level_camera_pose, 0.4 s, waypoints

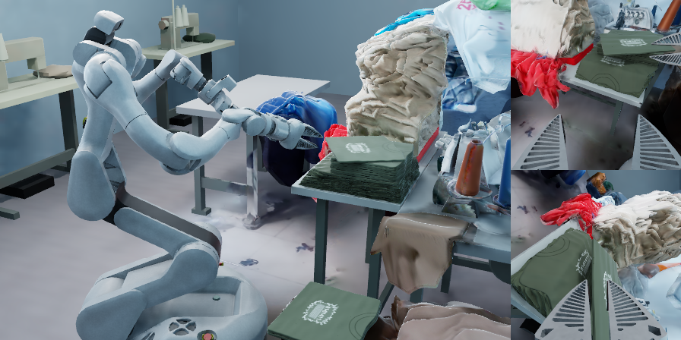R 218 624 2020, 72 38 59, 46 -89 1, 31. L -16 624 2212, 76 65 -1, -2 1 -100, 119. Base. Camera 806, 0 34 94, 100 0 0
R555656755572538559546411501031 L496656803576565499498501400119 B500500500

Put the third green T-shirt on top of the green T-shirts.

R563662759577524558529404501042
